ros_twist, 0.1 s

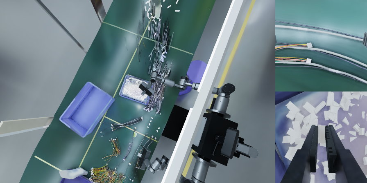R 586 -137 76, 13 40 -91, 95 -32 0, 8. L 392 401 124, 28 2 -96, 2 -100 -1, 92. Camera 573 20 1331, 6 -13 -99, -92 -39 0

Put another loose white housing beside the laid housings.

right_twist: {linear: {x: -0.032, y: 0.224, z: 0.006}, angular: {x: -0.06, y: 0.03, z: -0.13}}
right_gripper: {position: 0.000}
left_twist: {linear: {x: 0.000, y: 0.000, z: 0.000}, angular: {x: 0.00, y: 0.00, z: 0.00}}
left_gripper: {position: 0.092}
